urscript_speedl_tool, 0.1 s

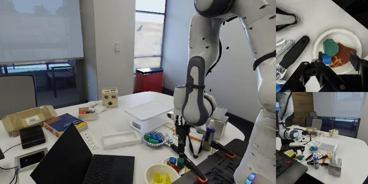R 240 570 704, 11 99 -5, -31 -1 -95, 59. Camera 664, 1 34 94, 100 -3 0

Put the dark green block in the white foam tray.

speedl(in_tool([-0.001, -0.001, 0.025, 0.00, 0.00, 0.00]), a=5)
rq_move(81)
